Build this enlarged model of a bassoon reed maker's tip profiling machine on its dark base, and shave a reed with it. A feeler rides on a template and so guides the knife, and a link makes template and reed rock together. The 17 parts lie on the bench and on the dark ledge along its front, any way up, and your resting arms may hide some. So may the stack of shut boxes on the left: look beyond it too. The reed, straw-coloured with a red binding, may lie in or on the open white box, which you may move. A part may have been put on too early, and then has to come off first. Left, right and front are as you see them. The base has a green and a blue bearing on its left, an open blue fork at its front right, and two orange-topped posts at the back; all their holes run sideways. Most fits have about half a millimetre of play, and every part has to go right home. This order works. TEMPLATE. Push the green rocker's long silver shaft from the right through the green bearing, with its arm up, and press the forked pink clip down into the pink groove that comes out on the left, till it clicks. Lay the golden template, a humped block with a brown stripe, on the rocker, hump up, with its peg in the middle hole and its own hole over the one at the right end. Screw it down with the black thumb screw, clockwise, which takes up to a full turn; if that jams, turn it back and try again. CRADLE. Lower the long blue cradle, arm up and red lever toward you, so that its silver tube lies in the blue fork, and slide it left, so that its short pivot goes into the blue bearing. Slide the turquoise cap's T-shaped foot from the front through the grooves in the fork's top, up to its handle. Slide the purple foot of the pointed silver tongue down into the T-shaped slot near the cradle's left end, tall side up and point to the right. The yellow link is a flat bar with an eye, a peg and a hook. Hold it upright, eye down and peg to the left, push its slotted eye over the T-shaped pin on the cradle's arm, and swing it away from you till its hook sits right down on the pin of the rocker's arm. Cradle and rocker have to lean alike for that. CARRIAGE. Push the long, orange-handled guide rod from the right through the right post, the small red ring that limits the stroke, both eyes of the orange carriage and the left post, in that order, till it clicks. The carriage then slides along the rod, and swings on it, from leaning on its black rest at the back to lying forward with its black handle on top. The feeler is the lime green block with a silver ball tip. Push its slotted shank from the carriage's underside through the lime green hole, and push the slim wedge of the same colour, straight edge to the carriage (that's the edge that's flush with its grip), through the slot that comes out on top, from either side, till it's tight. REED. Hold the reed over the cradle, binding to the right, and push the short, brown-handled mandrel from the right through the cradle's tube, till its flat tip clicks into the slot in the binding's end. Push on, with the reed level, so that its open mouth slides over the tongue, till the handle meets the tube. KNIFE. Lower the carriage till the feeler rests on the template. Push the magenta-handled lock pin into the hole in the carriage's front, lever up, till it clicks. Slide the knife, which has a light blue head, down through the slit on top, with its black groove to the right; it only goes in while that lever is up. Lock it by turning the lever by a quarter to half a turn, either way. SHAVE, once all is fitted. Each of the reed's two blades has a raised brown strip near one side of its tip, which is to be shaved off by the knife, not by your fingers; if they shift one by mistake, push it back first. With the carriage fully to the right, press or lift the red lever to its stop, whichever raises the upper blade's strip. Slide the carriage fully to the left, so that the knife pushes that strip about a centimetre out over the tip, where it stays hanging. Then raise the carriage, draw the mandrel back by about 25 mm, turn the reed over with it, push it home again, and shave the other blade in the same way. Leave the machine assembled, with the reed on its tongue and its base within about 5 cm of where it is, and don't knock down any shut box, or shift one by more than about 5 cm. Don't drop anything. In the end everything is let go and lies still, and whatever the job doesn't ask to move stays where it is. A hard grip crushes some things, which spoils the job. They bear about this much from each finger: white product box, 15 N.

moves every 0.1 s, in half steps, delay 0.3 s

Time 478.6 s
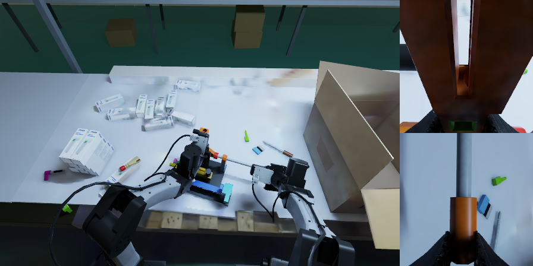C551 R563690355477563574523430567020 L503674377530532590595500468028

R466492506506490506490
R466494506506490506490
R468492506506490508490
R466492506504490508490
R466492506504490508490
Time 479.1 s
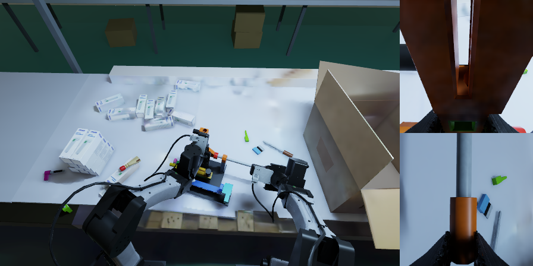C551 R563690355477564574523430567020 L503674377530532590595500468028

R468492504504490506490
R466492504504488508490
R466492504506488508490
R474492503504490506505
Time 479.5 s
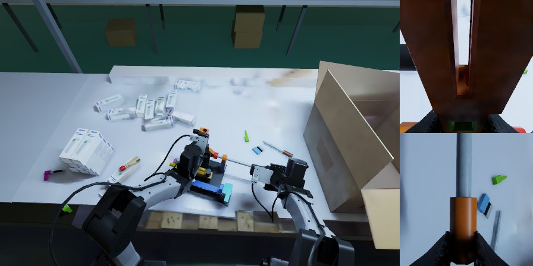C551 R563690355478564574523430567020 L503673377530532590595500468028

R480494503504492504500
R486494501504494504500
R492496500504496502500
R494496500
R498496498502498500500
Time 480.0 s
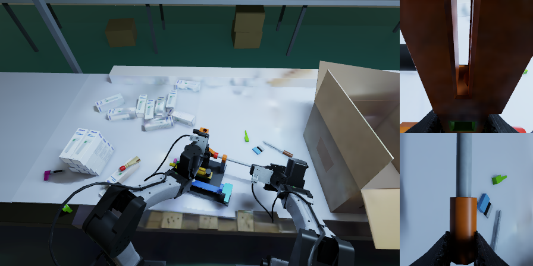C551 R563690355478564574523430567020 L503673377530532590595500468028

R504498498
R506498498
R504498498
R504498498
R504498498
R504498498
hold
hold
L502502500498500500504
L502500500
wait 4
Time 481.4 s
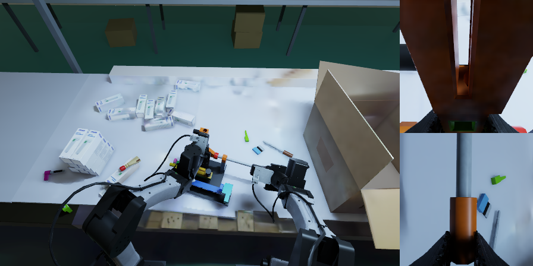C551 R564690355478563574522429567020 L503674376530532590595500468028

hold
hold
hold
hold
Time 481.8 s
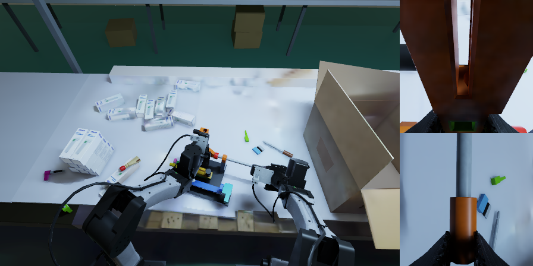C551 R564690355477563574522429567020 L503674377530533589595500468028

hold
R492500500
R486500503
R484498505
R480498505
R474498507
R470498507500498500500
R472498509
R474496509
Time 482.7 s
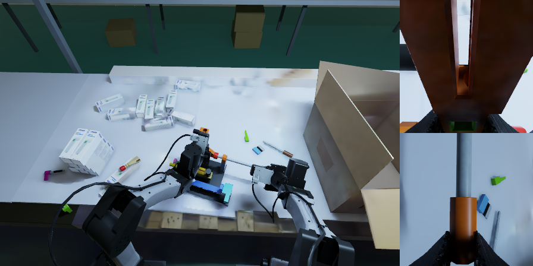C551 R563690355477563574523429567020 L503674377530533590595500468028

R474496507
R472496507
R472496507
R474496507
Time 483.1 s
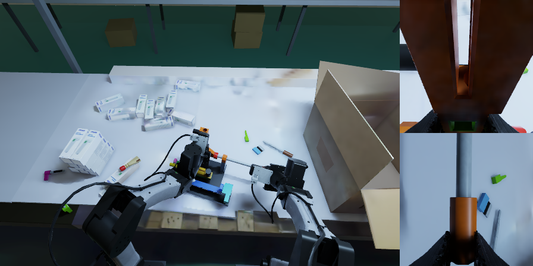C551 R563690355479563574523429567020 L503674377530533590595500469028

R472496507
R472496507
R474496507
R472496507
R474496507
R474496507
R472496507
R478496507
R486496503502496500500
R492496502 L504500498
R496496500502498500500 L504500498
R502496498
R508496496500500498500
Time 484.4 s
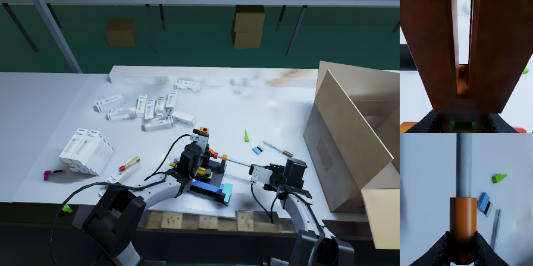C551 R563690355479564574523430567020 L503674377529533590595500469028

R506496496
R506496496
R506496496
R506496496
R506496496
R506496496
R504498498
L496500502
L496500502
L496500502
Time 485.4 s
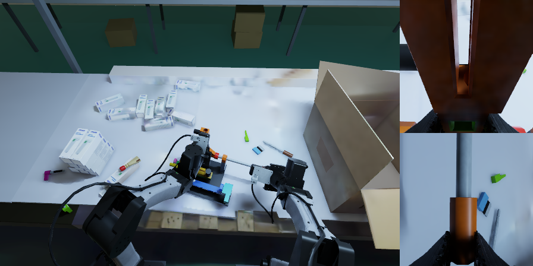C551 R563690355479564574523429567020 L504673376530533589595499468028

L496500502
L496500502
L496500502
L496502502500500498500
L498502504
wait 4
R494498502502498500500
R488498503
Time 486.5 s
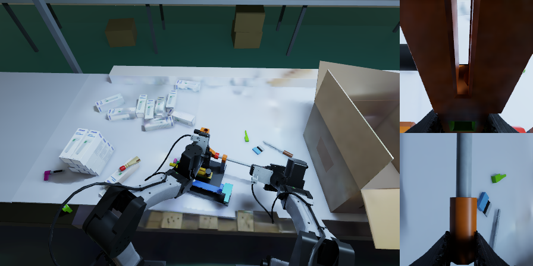C551 R563690355479564574523429567020 L504673376531533589595499468028

R484498505502498502500
R478498505
R476498507502496502500
R472496507
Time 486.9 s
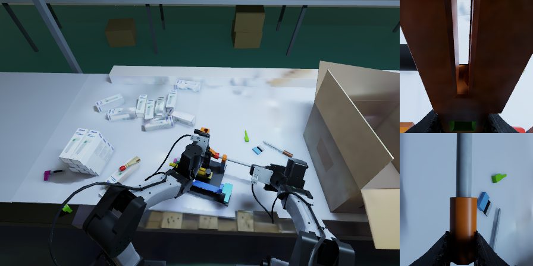C551 R563690355479564574523430567020 L504673376531533589595499467028

R468498510502494504500
R466498510502494504500
R468498510502494504500
R468498510502494504500
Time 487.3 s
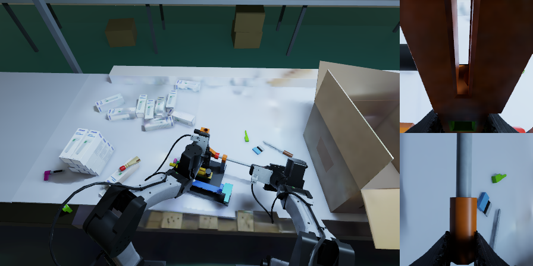C551 R563690355480564574523430567020 L504673376531533589595498468028

R470498509502494504500
R470498507502494504500
R470498507502494504500
R470498507502494504500
R474498507504494504500
R490500504
hold
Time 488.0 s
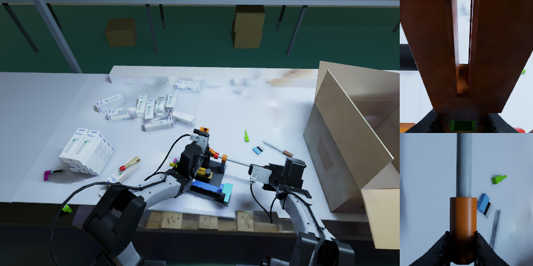C551 R561689355479564574523430567020 L504674377531533589595498468028

hold
hold
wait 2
R502504500
R502504500
